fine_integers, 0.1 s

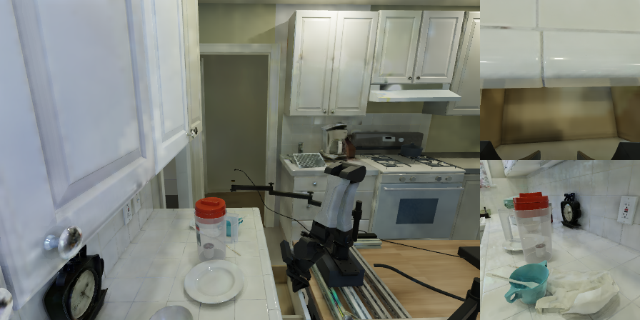R 205 67 150, 56 -14 -82, -9 -99 12, 45. Camera 464 861 871, -6 -96 -26, -100 6 0
20471,6735,15031,28684,-742,8925,4477

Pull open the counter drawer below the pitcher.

18153,5840,14006,28821,-270,7603,4446
